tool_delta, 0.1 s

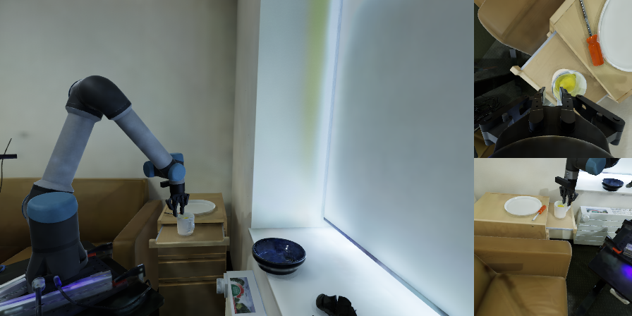R -293 432 1150, 2 100 3, 61 -4 79, 32. Camera 527, 0 13 99, 100 -1 0

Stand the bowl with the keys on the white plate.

R500502487499500500501
